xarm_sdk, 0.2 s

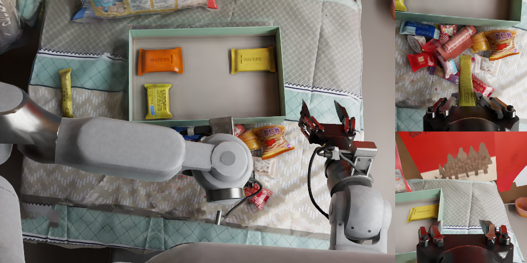R 431 -233 112, 82 12 -56, 6 -99 -12, 69. L 246 -61 94, 2 -14 -99, 15 -98 14, 26. Camera 117 9 1176, 21 1 -98, 7 -100 0
right.set_servo_cartesian([430.7, -232.7, 111.9, -167.4, -54.9, -6.7])
right.set_gripper_position(672)
left.set_servo_cartesian([245.8, -60.5, 94.4, 171.8, 0.2, 8.7])
left.set_gripper_position(247)

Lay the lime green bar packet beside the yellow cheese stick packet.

right.set_servo_cartesian([430.5, -232.9, 112.1, -167.6, -54.9, -6.6])
right.set_gripper_position(671)
left.set_servo_cartesian([248.3, -58.5, 95.5, 171.7, 0.0, 8.8])
left.set_gripper_position(219)
